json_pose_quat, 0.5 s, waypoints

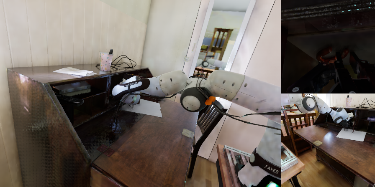R 911 -247 16, 75 -19 -63, 24 97 0, 21. Camera 353 587 434, 32 -89 -33, -91 -39 16
{"arm": {"position": [0.911, -0.247, 0.016], "rotation": [0.425, 0.111, 0.897, -0.051], "gripper": 0.021}}

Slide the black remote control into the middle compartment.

{"arm": {"position": [0.897, -0.241, 0.036], "rotation": [0.417, 0.112, 0.900, -0.051]}}
